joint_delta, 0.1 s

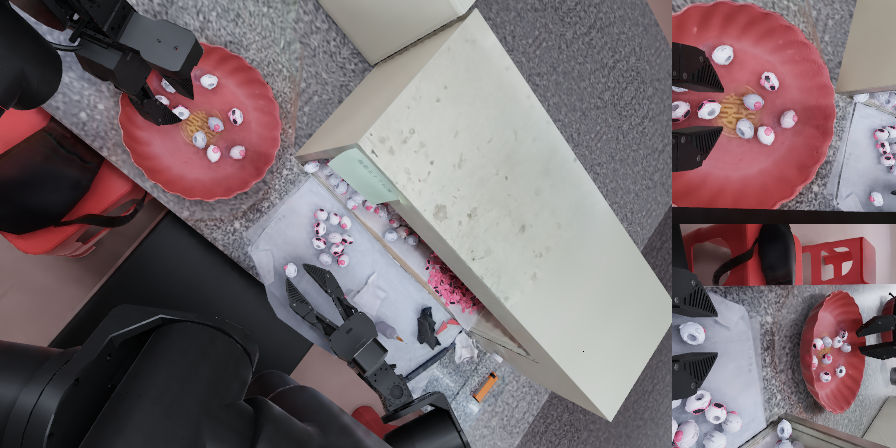R joints 19 -45 48 -145 1 40 20, 152 63 47, 16 77 -61, 98 -20 0, 35. L joints 45 46 42 -114 -1 5 -86, 234 409 73, 11 -48 -87, -97 -23 0, 34. Camera 132 344 767, 18 -34 -92, 62 -69 38

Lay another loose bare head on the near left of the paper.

R501505499498498508492501 L500500500500500500500501
